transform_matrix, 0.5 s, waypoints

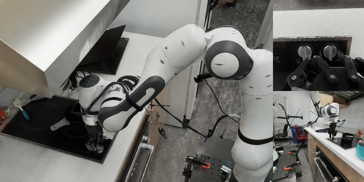R 579 33 217, 0 0 -100, 2 100 0, 50. Camera 195 696 1176, 24 -71 -66, -95 -31 0
matrix: -1.000 0.024 0.001 0.579 0.024 1.000 -0.003 0.033 -0.001 -0.003 -1.000 0.217; gripper: 0.050

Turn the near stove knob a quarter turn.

matrix: -1.000 0.024 0.000 0.578 0.024 1.000 -0.003 0.033 -0.001 -0.003 -1.000 0.216; gripper: 0.007
